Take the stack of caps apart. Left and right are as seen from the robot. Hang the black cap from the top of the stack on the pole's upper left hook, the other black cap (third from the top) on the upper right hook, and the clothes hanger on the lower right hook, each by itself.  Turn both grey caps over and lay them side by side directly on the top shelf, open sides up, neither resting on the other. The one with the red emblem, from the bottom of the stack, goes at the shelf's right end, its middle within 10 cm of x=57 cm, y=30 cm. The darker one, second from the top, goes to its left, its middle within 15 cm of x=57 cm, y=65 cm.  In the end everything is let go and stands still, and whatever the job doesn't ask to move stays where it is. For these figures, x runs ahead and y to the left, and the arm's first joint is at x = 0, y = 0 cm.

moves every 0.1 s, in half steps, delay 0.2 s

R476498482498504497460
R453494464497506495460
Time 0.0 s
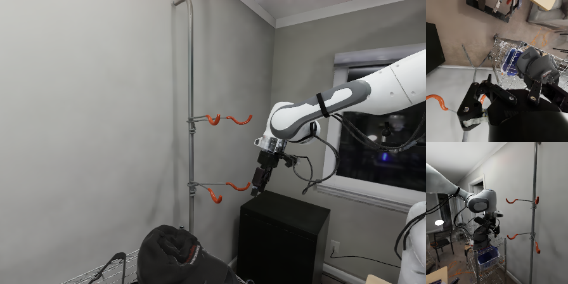C510 R544584433474596492452480414087e639489352

R432492446495510492460
R437490455496508493460
R435490454495508492466
R435488454495510492475
R430488447493510490485
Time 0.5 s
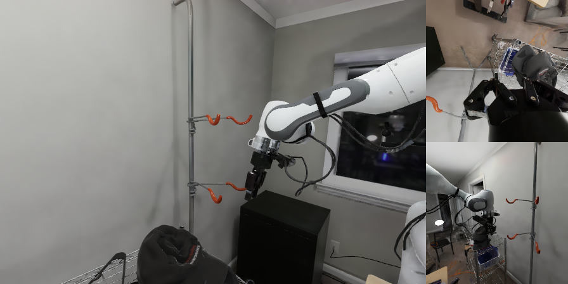C510 R536583426476597492449481416050e637489352

R442488459495508492494
R440488455495508492500
R438488452495510492500
R430488443495512489500
R445490455496508491500
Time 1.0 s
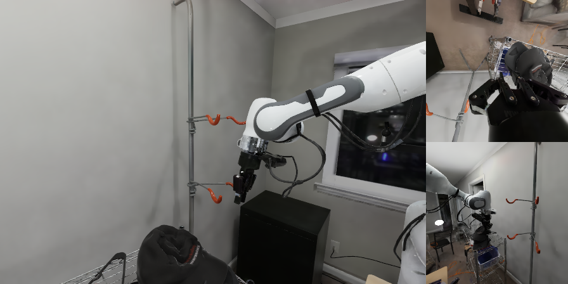C510 R524582416480598491443481420030e632489354

R442492454496508491500
R441492452496510491500
R434490445498512489500
R446492456499510491500
R445494455499510491500
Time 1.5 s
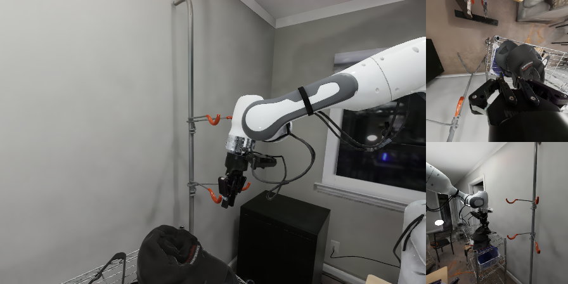C510 R514581407482598490439481423030e627489355

R444494453498510489500
R436494446500512488500
R447494458501508490500
R445496455501510490500
R442498454501512490500
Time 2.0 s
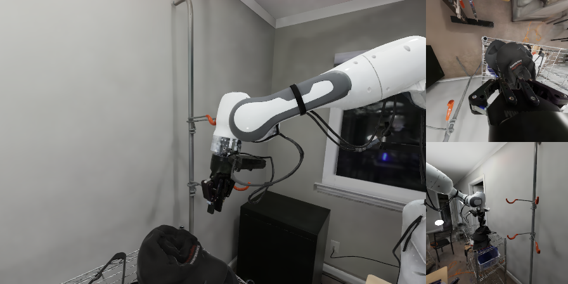C510 R502580395485598490433482428030e620489357

R435498447501512490500
R447498458501510490500
R445502455501510490500
R441504452501512490500
R434504445501514490500
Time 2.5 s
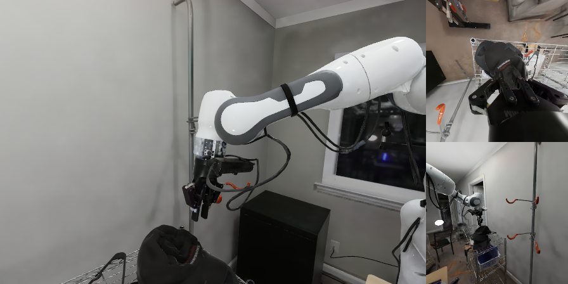C510 R493580386488599490429484431030e614490359

R446504456502512492500
R443508456502512492500
R441512452502514492500
R432516446502516492500
R447512458502512492500
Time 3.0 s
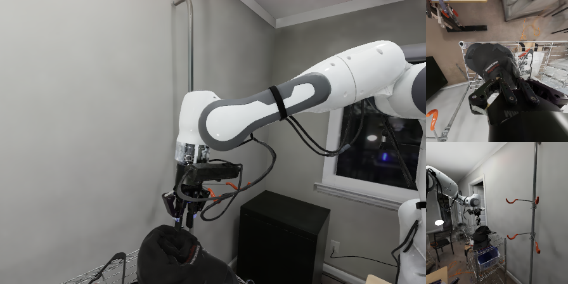C510 R483582376490599491424486437030e606492361

R442520459502514492500
R441526460503516491500
R433532455503518491500
R446526464503514491500
R444536465503514491500
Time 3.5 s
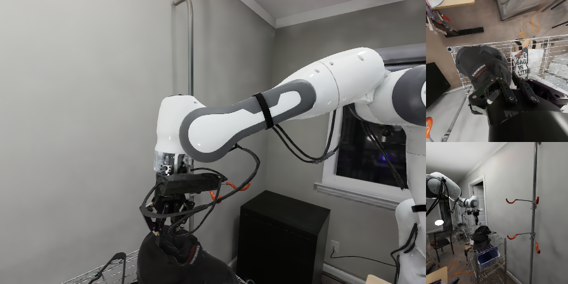C510 R472586366492599492418489444030e595497362

R442542469505516492500
R436552467505520492500
R450540475505516492500
R450548478505516492500
R448554481507518493500
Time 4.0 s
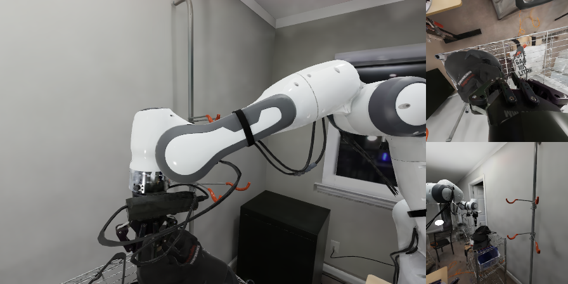C510 R463595359495600494412493452030e584503363

R445560481507520493500
R454552484507516493500
R458548487506514494500
R463540491507512496500
R467532493507512496500
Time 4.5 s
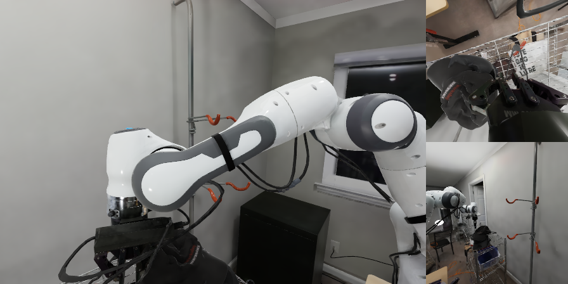C510 R455606354498600496408496460030e574511362

R471526495507510496500
R476522496507510496500
R480518499507508496500
R483514499507508496500
R486512500505506497500
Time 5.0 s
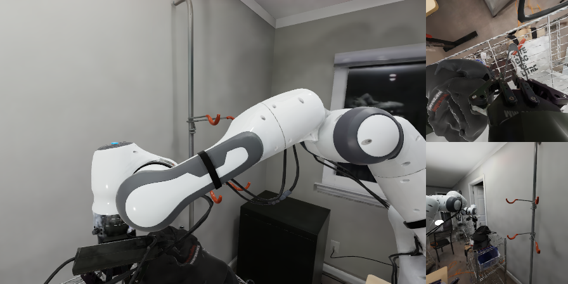C510 R451612352499600497406498465030e568516361

R486512500505506497500
R487512501505506497500
R489510502505504497500
R493504504505504497500
R496500505505504497500
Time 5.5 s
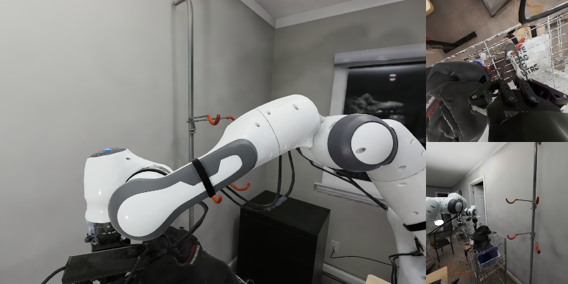C510 R448615350499600497405498468030e566519360

R499498506506502498500
R499496506506502498500
R500498507505502497500
R500498504
hold
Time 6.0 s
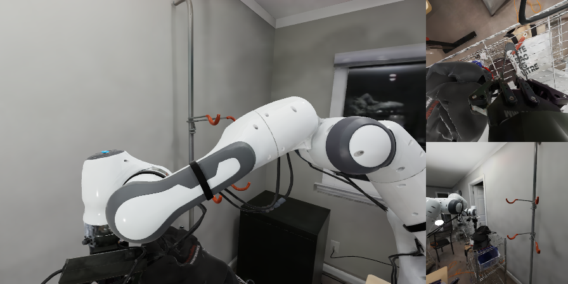C510 R448615351499600499405499469030e565520360

hold
hold
hold
hold
hold
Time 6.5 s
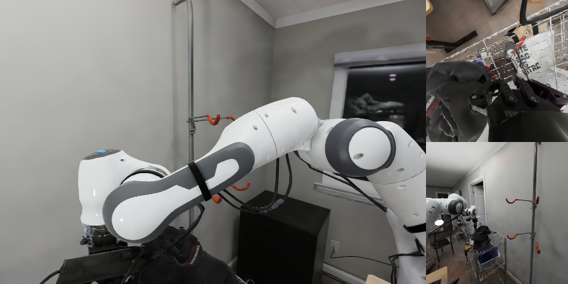C510 R448615351500600500405500469030e565521359

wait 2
R501528502
R499558503
R499558503
R495568503501502502500
R492564503
R492558503502502506500
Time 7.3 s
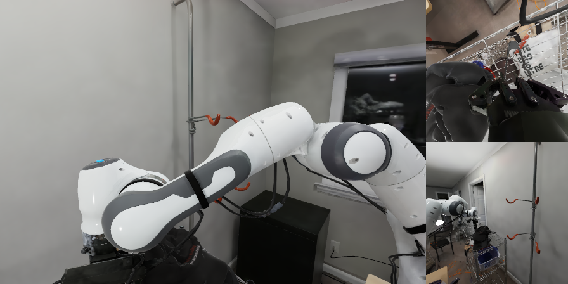C510 R449622352503600500405503470030e563523360

R494548502500502507500
R496540500500500507500
R496532500499500506500
R497526499
R497520499
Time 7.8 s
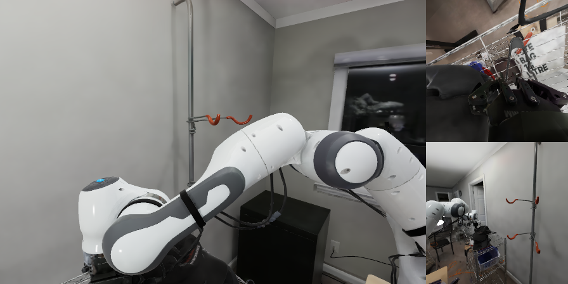C510 R448631352503600500405503470030e560527360

R497520499500500507500
R497522499500500507500
R497520499
R497518499
R497516499
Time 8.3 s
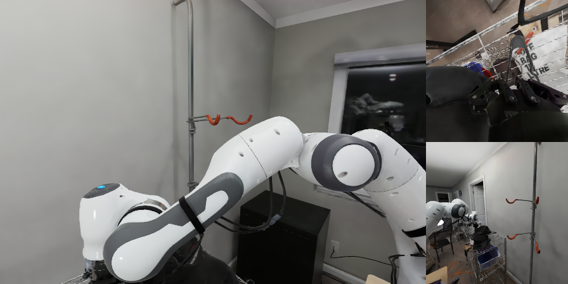C510 R448634352502600500405502470030e560528360

R497512499500500504469
R497510499500500504469
R497506499500500504473
R497504499500500504483
R497504499499500506492
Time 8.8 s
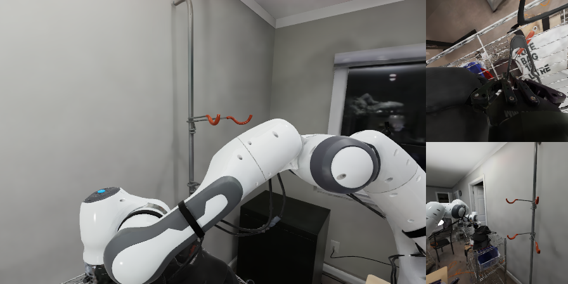C510 R448636352503600500405503470008e559529360

R498504501500500504493
R501504502499500503493
R506504501501500502493
R507504500
R507504500
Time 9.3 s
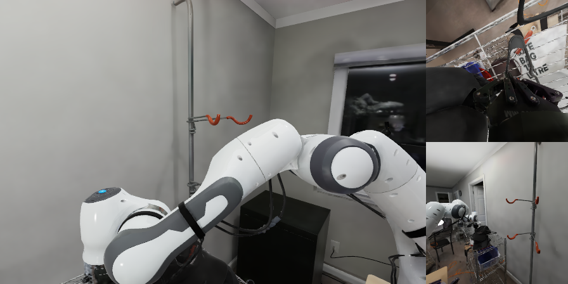C510 R447636352500600500405500470006e559529359

R507504500
R507504500
R507504500
R507504500
R506504501
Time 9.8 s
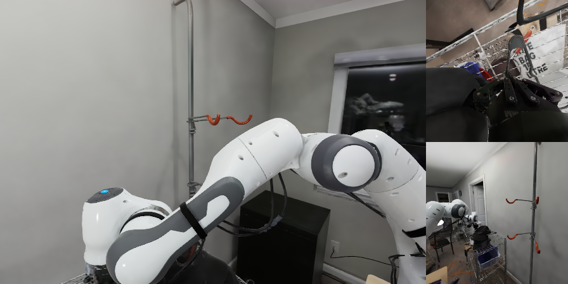C510 R447636352499600500404499470006e560528359

R506504501
R506504501
R506504501
R503504501
R503504501
R503504501
R503504501
R503504501
R503504501
R503504501
R503466501
R503426501497498499493
R503380505493490504493
R504338509488482510493
R505360508488482508493
